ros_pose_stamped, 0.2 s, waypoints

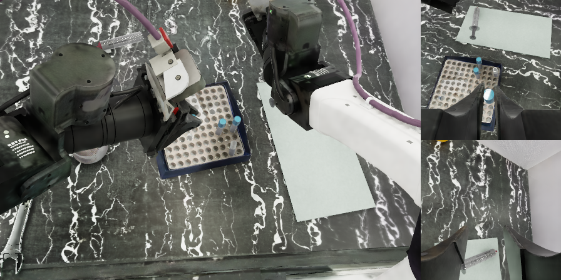R 495 -192 187, 94 -12 -33, 10 -81 58, 44. L 273 -27 228, 42 -86 -28, -90 -44 -1, 14. Camera 23 15 703, 41 -13 -90, 1 -99 14
right_pose: {position: {x: 0.4953, y: -0.1922, z: 0.1871}, orientation: {x: 0.786, y: 0.215, z: 0.534, w: 0.224}}
right_gripper: {position: 0.0442}
left_pose: {position: {x: 0.2730, y: -0.0267, z: 0.2283}, orientation: {x: 0.677, y: -0.428, z: 0.509, w: 0.315}}
left_gripper: {position: 0.0139}

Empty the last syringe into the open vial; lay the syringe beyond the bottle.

right_pose: {position: {x: 0.4887, y: -0.2526, z: 0.1305}, orientation: {x: 0.765, y: 0.534, z: 0.247, w: 0.260}}
right_gripper: {position: 0.0435}
left_pose: {position: {x: 0.2732, y: -0.0269, z: 0.2286}, orientation: {x: 0.677, y: -0.429, z: 0.507, w: 0.317}}
left_gripper: {position: 0.0000}
